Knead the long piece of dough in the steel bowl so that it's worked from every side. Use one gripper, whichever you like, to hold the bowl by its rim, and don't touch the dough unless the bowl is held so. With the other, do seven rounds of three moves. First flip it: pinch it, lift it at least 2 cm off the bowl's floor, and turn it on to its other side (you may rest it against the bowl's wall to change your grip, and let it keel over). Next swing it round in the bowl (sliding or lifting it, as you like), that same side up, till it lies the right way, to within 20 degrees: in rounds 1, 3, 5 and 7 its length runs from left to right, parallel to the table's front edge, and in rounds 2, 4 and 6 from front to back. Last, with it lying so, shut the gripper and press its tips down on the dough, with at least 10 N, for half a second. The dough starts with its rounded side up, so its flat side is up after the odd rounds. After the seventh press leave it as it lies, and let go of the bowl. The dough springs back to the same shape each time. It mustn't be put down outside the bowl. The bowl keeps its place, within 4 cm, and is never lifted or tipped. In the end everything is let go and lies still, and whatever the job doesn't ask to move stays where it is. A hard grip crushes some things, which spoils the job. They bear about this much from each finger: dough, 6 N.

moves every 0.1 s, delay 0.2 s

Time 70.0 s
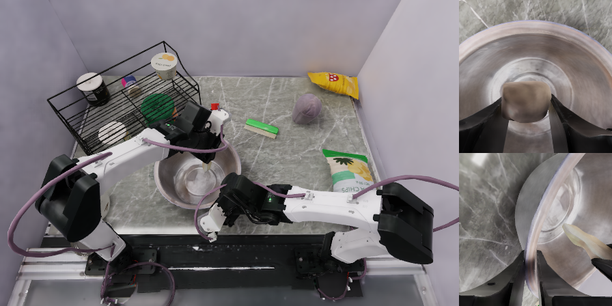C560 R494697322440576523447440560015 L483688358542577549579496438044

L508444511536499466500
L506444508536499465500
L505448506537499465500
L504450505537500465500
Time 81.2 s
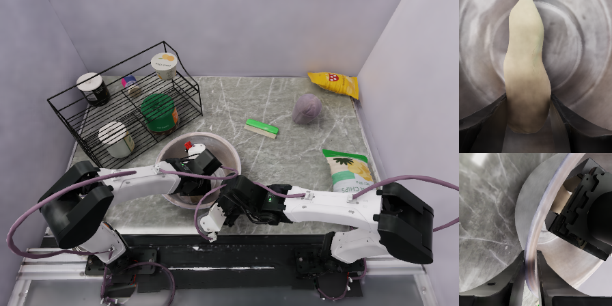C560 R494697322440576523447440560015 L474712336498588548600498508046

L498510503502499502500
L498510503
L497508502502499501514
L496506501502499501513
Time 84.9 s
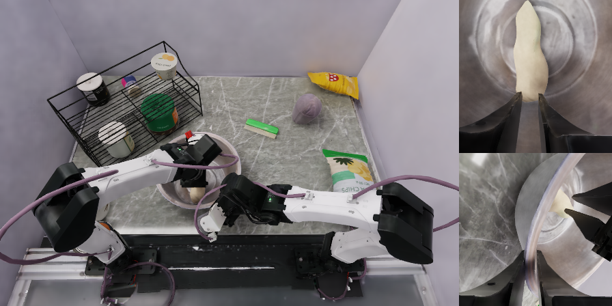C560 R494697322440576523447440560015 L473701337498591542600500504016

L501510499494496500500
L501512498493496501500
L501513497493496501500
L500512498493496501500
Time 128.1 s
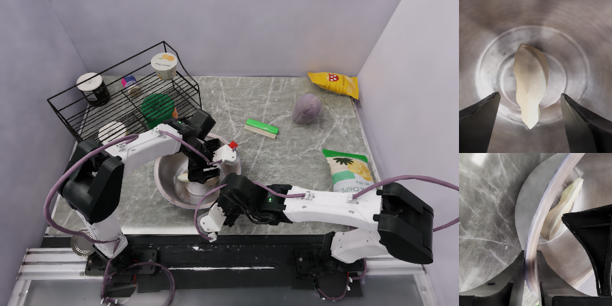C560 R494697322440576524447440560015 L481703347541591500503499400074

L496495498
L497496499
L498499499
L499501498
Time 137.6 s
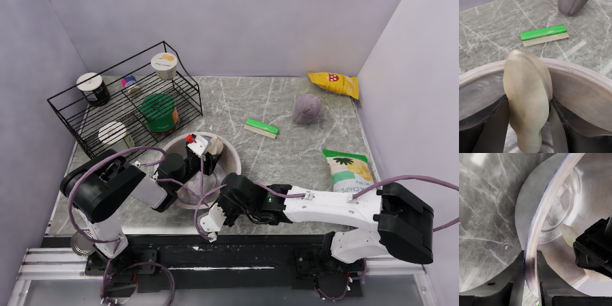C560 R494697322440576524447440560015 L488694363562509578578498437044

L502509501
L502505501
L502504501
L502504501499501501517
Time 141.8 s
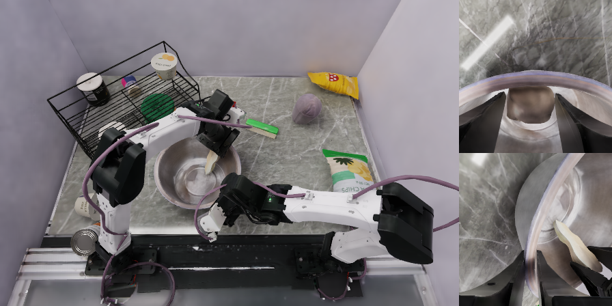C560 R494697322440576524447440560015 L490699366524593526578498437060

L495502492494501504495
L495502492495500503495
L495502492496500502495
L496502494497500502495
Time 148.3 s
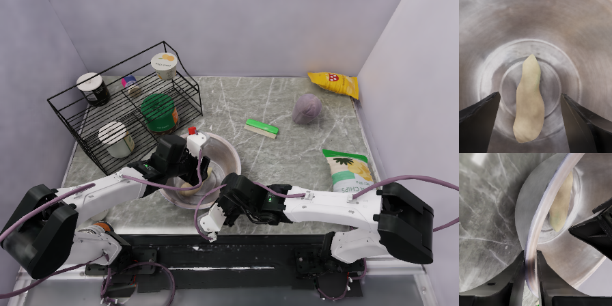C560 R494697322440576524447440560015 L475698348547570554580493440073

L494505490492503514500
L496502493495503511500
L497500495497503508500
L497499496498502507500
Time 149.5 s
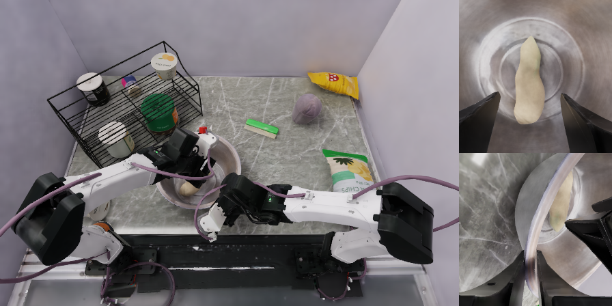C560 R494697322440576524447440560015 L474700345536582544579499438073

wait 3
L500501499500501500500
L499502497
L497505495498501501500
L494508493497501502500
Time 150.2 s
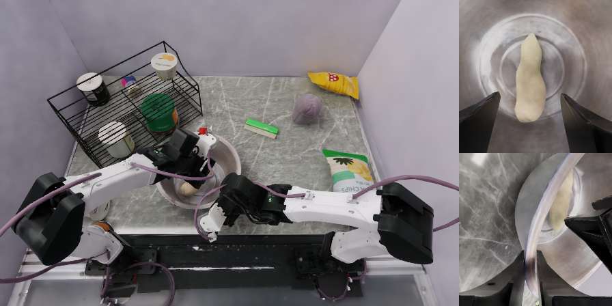C560 R494697322440576524447440560015 L474700345536582544578499438073

L492514490496502503500
L490519489495502504500
L489526488494502504500
L489532487494501504500
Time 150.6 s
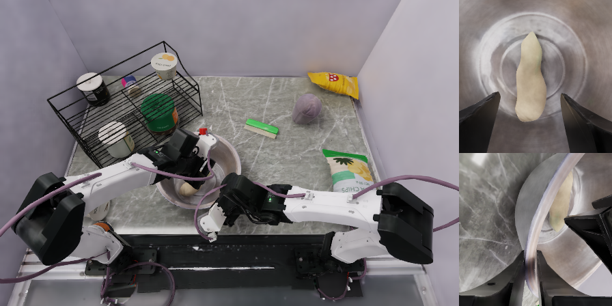C560 R494697322440576524447440560015 L473701344535583543578500437073

L491533489495501503495
L495530494497500501495
L498524498499500499495
L499521499500500499495
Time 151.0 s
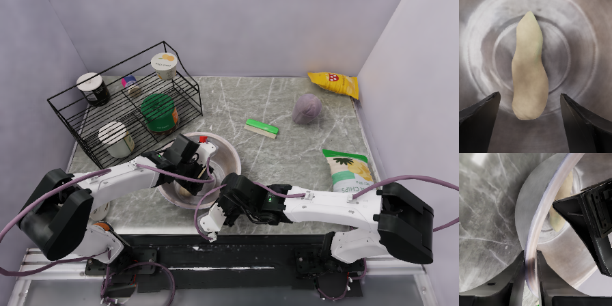C560 R494697322440576524447440560015 L470709341531587538577500436069

L498517498500500499495
L497515497499500499495
L497511497499500499495
L497508497499500499495
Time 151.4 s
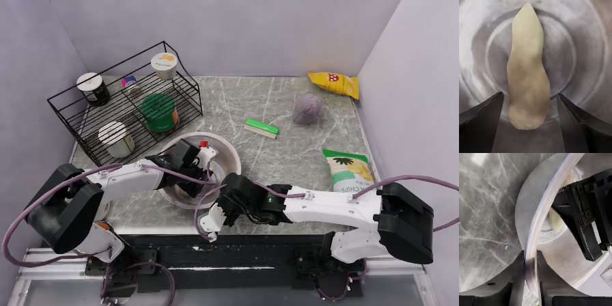C560 R494697322440576524447440560015 L470714341531588537577500436064

L497507497500500499495
L497506497499500499495
L497507497499500499495
L497506497499499499495
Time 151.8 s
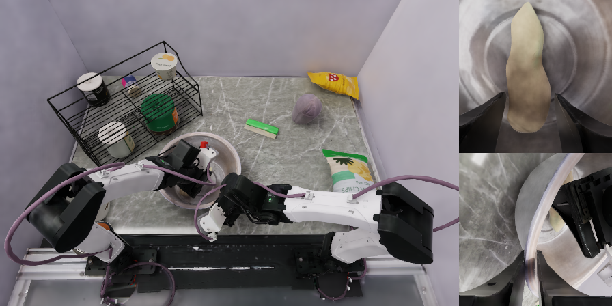C560 R494697322440576524447440560015 L470714341531587537577501436057

L497505497499499499495
L499503498499499499495
L500501500500500499495
L501499501500500499495
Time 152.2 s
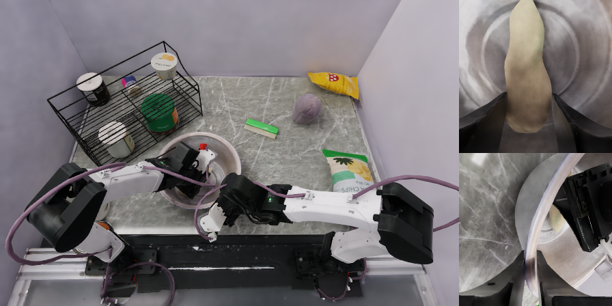C560 R494697322440576524447440560015 L469716340531588537577500436051

L501500501500500499495
L500500501500500499495
L500500501500500500495
L500500501500500500495
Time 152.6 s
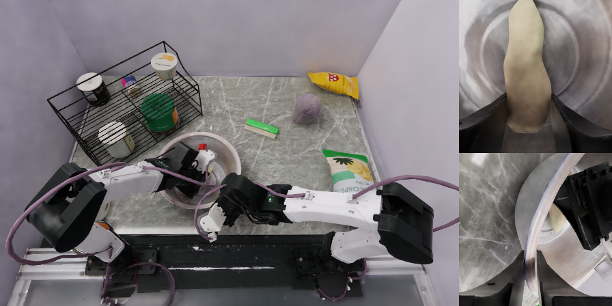C560 R494697322440576524447440560015 L469716340531588536577499436047

L499499500500499500508
L498498500
L498495500500496501500
L497493500500493501500
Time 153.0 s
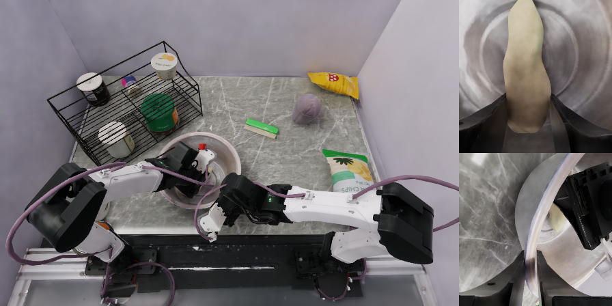C560 R494697322440576524447440560015 L470716340532588536577499436046

L497489500500487501500
L498486500500481501500
L499485499501475501500
L500484499502471501500
L501484499503469500500
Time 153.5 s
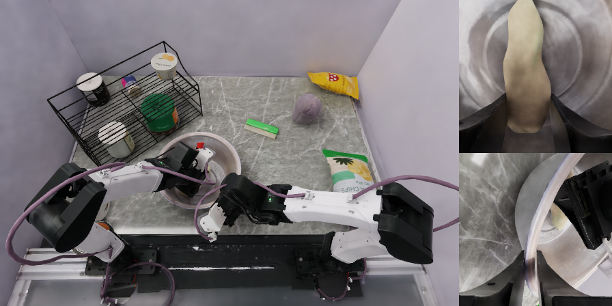C560 R494697322440576524447440560015 L469716340527588539584498445046

L502484499503467500500
L503485499503467499500
L504485499503467499500
L504486500504468500500
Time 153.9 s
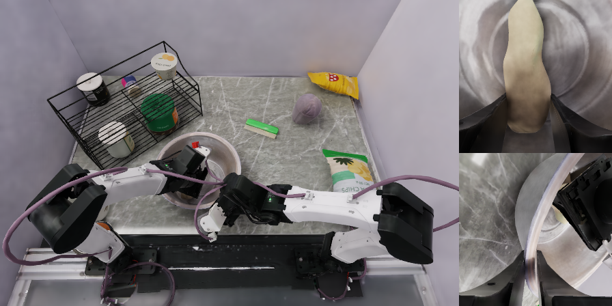C560 R494697322440576524447440560015 L469715338515589544595500469046

L504487501504469501500
L504490502503473502500
L502491501503477502500
L501491502503483502500
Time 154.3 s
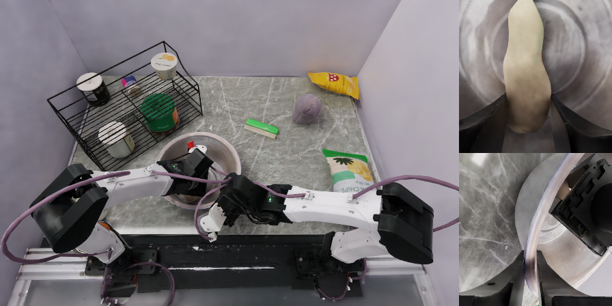C560 R494697322440576524447440560015 L472714337504588547600498494046

L501490502504488503500
L501490503504493503500
L501490504504495503500
L499490504504497503500
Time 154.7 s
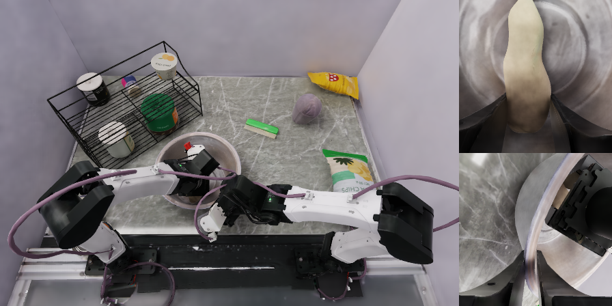C560 R494697322440576524447440560015 L473714336499588547600498506046

L499490504503497503500
L500491505504498503500
L501492506504498502500
L502498505504498502500
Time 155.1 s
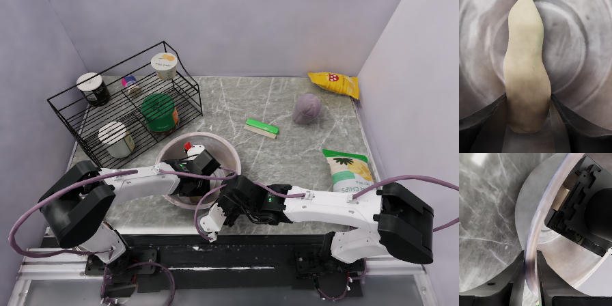C560 R494697322440576524447440560015 L473714336498588547600498507047

L501503504503498502500
L500506503503499502500
L500506502503499502500
L500503502503499501514
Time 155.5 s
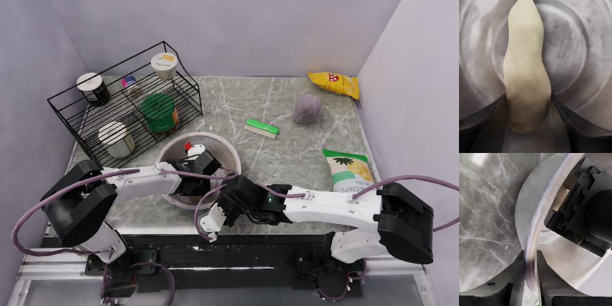C560 R494697322440576524447440560015 L473715337496588547600500508047

L498502501503499502513
L497501500502499502510
L496502498
L496502497
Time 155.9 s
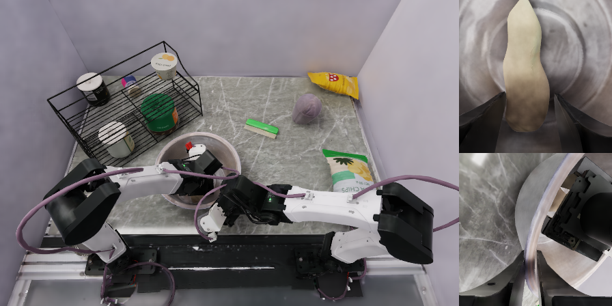C560 R494697322440576524447440560015 L474715338497587549600498508059

L496503497
L495502495499500503500
L494501494498501503500
L493494493496502503500
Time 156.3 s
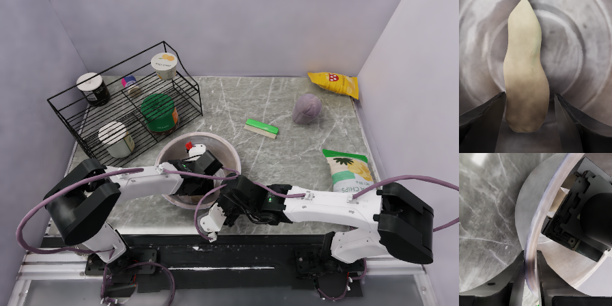C560 R494697322440576524447440560015 L474715338496587550600499508059

L493488492494503504500
L494478492493503503500
L498468496493504501500
L501463498494505499500
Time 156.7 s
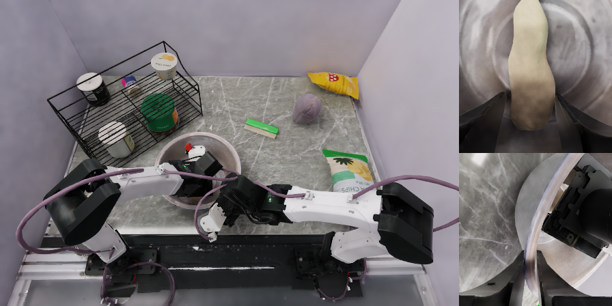C560 R494697322440576524447440560015 L472715336494588547600503508059

L501462499494505498500
L499468500495504498500
L499473500496503498500
L499481498497503498500
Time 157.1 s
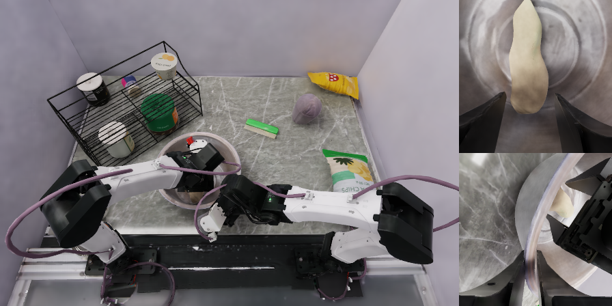C560 R494697322440576524447440560015 L473706337495589545600502506059

L499485498498503498500
L500487499498502498500
L500487499499502497500
L501487500499502497500
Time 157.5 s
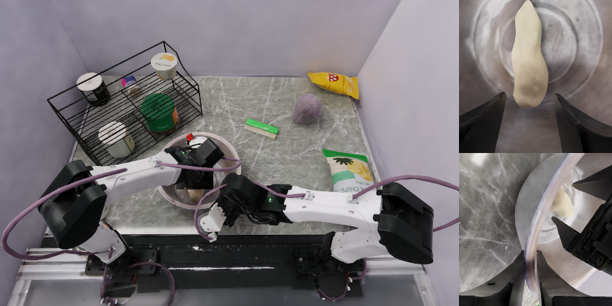C560 R494697322440576524447440560015 L473705337495590543600503505059

L501487500499502497500
L501488501499502497500
L501492501
L500497499
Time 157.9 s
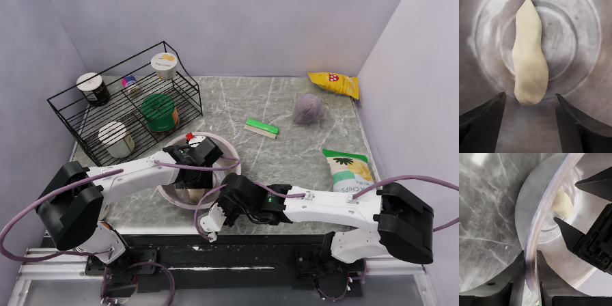C560 R494697322440576524447440560015 L473702337497590543600501504059

hold
hold
hold
hold
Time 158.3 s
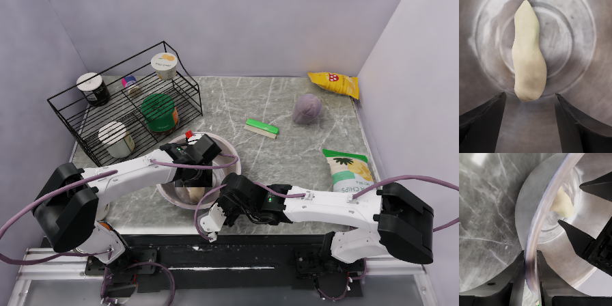C560 R494697322440576524447440560015 L473701337498591542600500503059

hold
L500502500500499500460
L501503500499499500460
L501504500497498500460
L501506499496498500479
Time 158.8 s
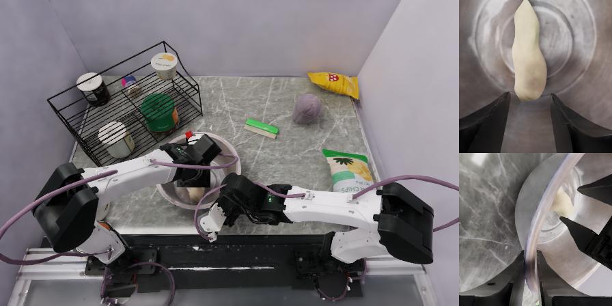C560 R494697322440576524447440560015 L473701337498591542600500503021

L500508499495497500484
L500512499494497500500
L499514499493497501500
L499515499492496501500
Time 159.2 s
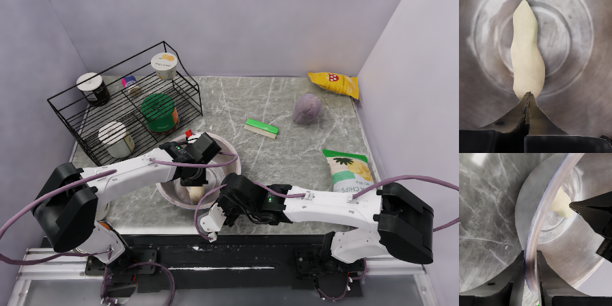C560 R494697322440576524447440560015 L473701337499592540600499503000

L500513500493496501500
L500512500494496501500
L501511500496497501500
L502511501497497500500
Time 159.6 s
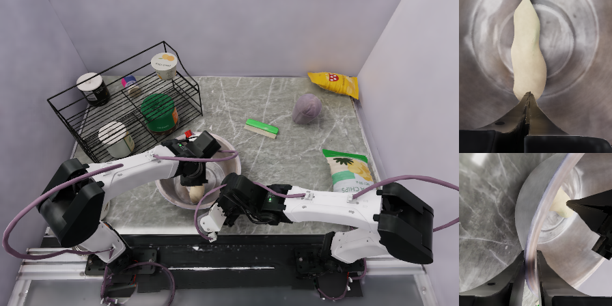C560 R494697322440576524447440560015 L473703337499593536600500505000

L502515501498497500500
L503519502499497499500
L501527498500497499500
L498534494500497499500
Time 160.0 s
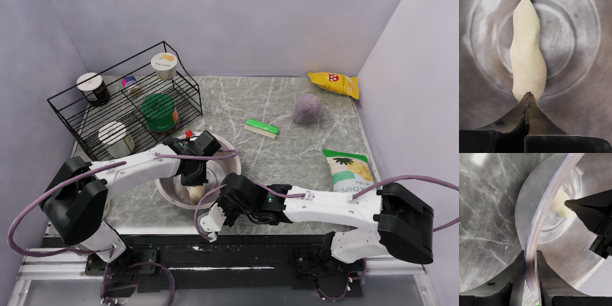C560 R494697322440576524447440560015 L474704338499594535600499505000

L491541484498497500500
L489541480498497500500
L490536480498498501500
L485539475496498503500
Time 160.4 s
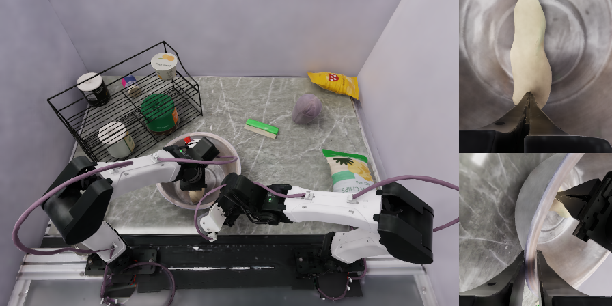C560 R494697322440576524447440560015 L472710336500593536600498506000

L485538476494498506500
L485538476492498507500
L485538476490498508500
L485538476490498508500
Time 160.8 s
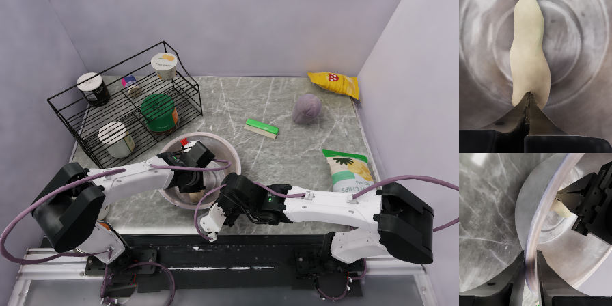C560 R494697322440576524447440560015 L472710336504591541600493506000

L485538476490498508500
L485538476490498508500
L485538476490498508500
L485538476490498508500
L484536475489499509500
L482534475488499510500
L485524480487499511500
L488515485487499511500
L492502490486500510500
L496490494487500508500
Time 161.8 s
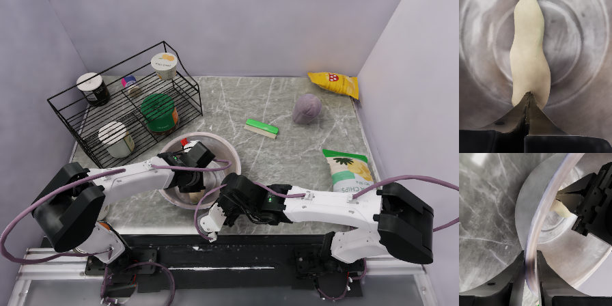C560 R494697322440576524447440560015 L472710336502592539600495507000

L499483496488500505540
L500480500490499503540
L497488499491499503540
L495496497491499503536
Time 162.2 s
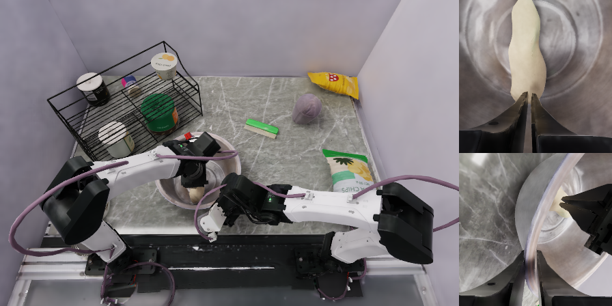C560 R494697322440576524447440560015 L474702338500594533600497507038

L495504495492500504532
L496507494494500504520
L497509495495501503500
L497509496496501503500
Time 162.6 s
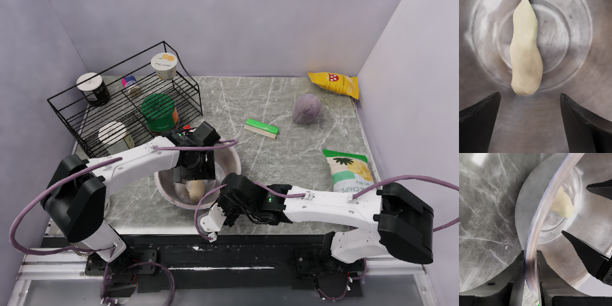C560 R494697322440576524447440560015 L474699338499596529600498508073

L498509496496500502500
L498509497497500502500
L498508498497500502500
L499505498
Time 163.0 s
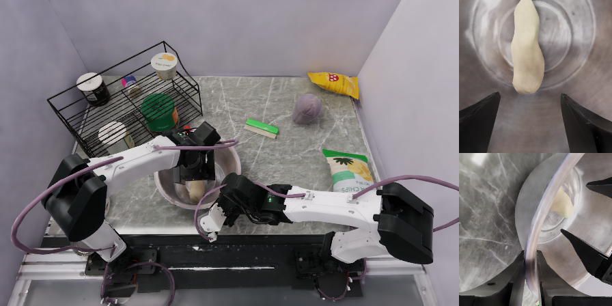C560 R494697322440576524447440560015 L473700337499596528600499508074

L499503499
hold
hold
hold
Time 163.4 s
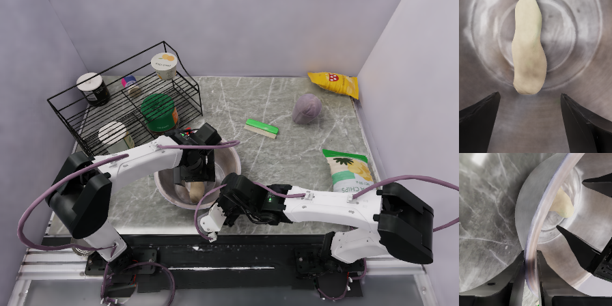C560 R494697322440576524447440560015 L473701337497597526600501508074

L500501499499500500500
L501502498497501500500
L501504498495501499500
L502506499494501499500
L502509501493501498500
L503512501493501498500
L503517502494501498500
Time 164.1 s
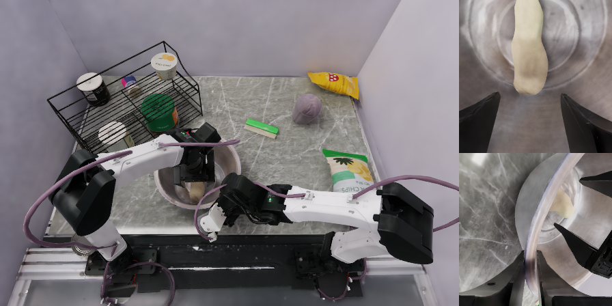C560 R494697322440576524447440560015 L473703337498598520600501508074

L504520502495501498500
L505520504497501498495
L504521504499501498495
L503520503500501498495
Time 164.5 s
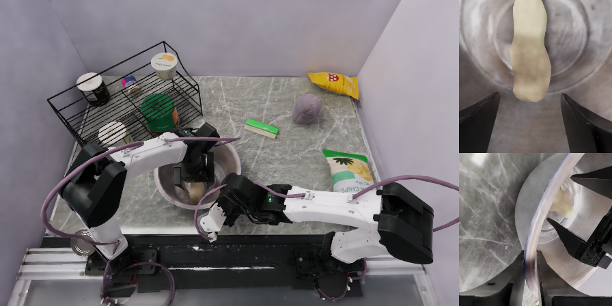C560 R494697322440576524447440560015 L473709337497599513600502508073

L501519500500501499495
L500517498500501500495
L499514497500500500495
L499510498500500500495
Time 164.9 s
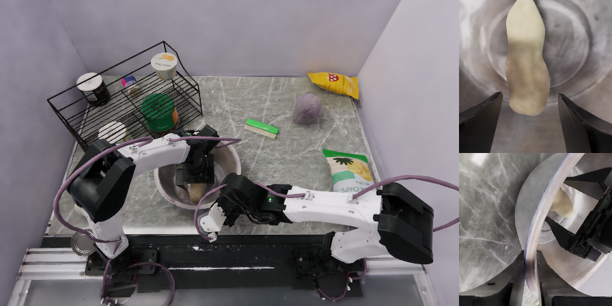C560 R494697322440576524447440560015 L473713338498599513600502507065

L500507498500500499495
L500506498500500499495
L500505498500500500495
L499505498500500500495
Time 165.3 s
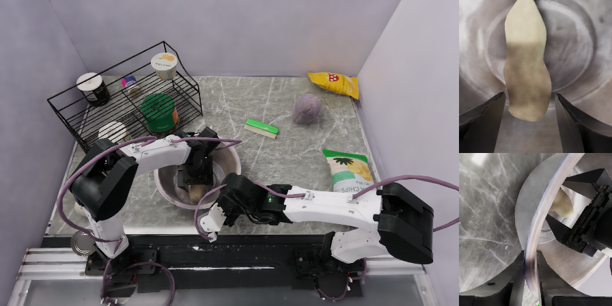C560 R494697322440576524447440560015 L473714338498599513600501507059

L499505498500500500495
L499505498500500500495
L499503498500500500495
L500501500500500500495
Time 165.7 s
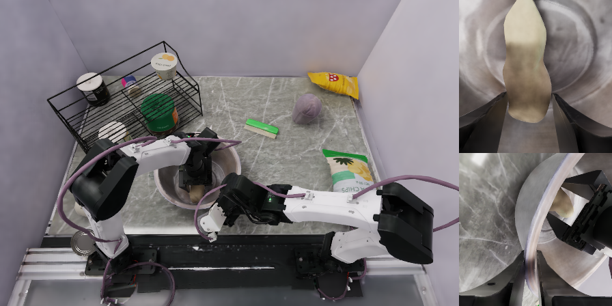C560 R494697322440576524447440560015 L473715337498599512600501507053

L500501500500500500495
L500500500500500500495
L500500500500500500495
L500500499500500500495
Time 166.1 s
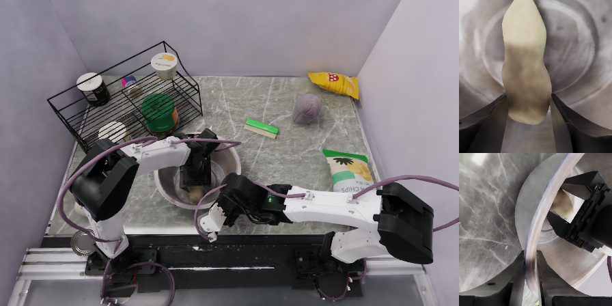C560 R494697322440576524447440560015 L473716337499599512600501507048

L500500499500500500495
L500500500500500500508
hold
L499499499
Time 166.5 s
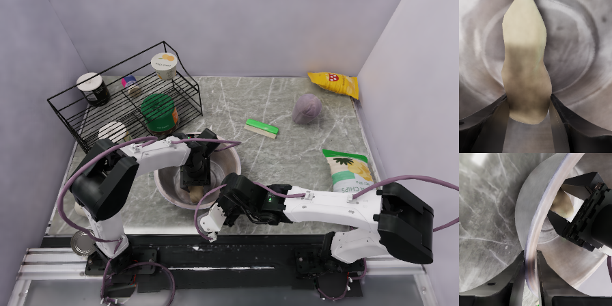C560 R494697322440576524447440560015 L473716337499599512600501507045

L498499499500501501500
L498495499501501501500
L497491499502502502500
L498485501505503502500
L498479502507504501500
L499472505511506501500
L500466507515508500500
L503461509518511499500
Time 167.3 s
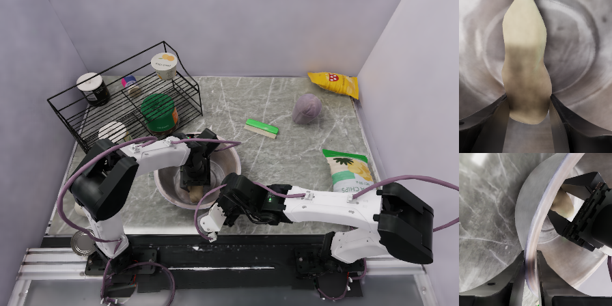C560 R494697322440576524447440560015 L472715337498599514600501506045

L504460511521512498500
L506460514524513497500
L509460517526514496500
L514460521529515494500
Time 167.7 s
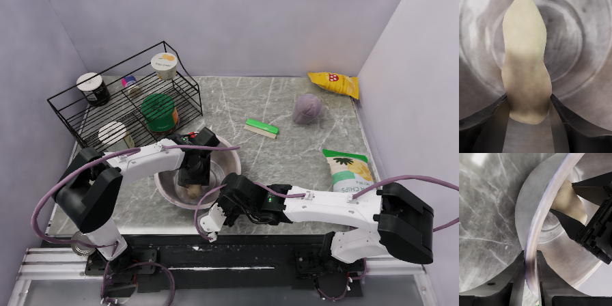C560 R494697322440576524447440560015 L473707338501596527600500496045

L517461525531516492500
L520463528532516490500
L523462530532516489500
L526460533533516487500
